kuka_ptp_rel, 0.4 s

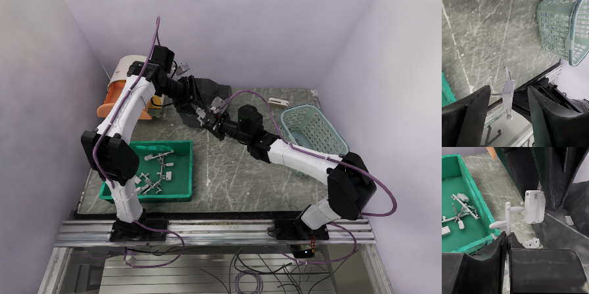R joints 43 91 60 20 -17 -13, 332 62 240, 49 85 -18, 87 -46 16, 6. L joints -15 111 116 -64 33 -29, 387 88 269, 27 -65 -71, -3 -74 67, 49. Camera -125 37 852, 51 -4 -86, -1 -100 4

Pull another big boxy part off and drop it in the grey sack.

R: PTP_REL {A1 -0.12, A2 -0.02, A3 -0.18, A4 0.18, A5 -0.23, A6 -0.14}
R: GRIP(0.1)
L: PTP_REL {A1 -0.04, A2 -0.25, A3 -0.34, A4 0.33, A5 -0.18, A6 0.06}
L: GRIP(0.0)
